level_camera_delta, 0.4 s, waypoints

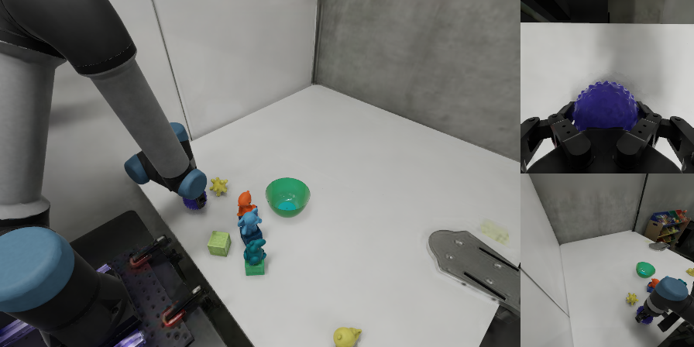R -269 690 614, 0 100 0, -66 0 75, 85. Camera 728, -3 68 73, 100 5 0

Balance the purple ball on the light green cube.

R501495502500500499450
